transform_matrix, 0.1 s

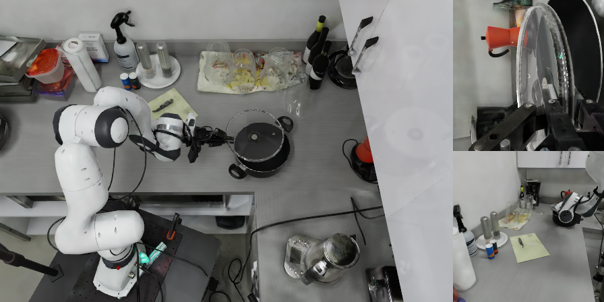R 556 -220 161, 33 -91 -27, -9 25 -96, 16. Camera -122 -452 1474, 42 16 -89, 35 -94 0
matrix: -0.940 -0.092 0.328 0.556 -0.341 0.253 -0.905 -0.220 0.001 -0.963 -0.269 0.161; gripper: 0.016

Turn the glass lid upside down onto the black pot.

matrix: -0.942 -0.086 0.325 0.555 -0.336 0.242 -0.910 -0.222 -0.001 -0.966 -0.257 0.163; gripper: 0.000
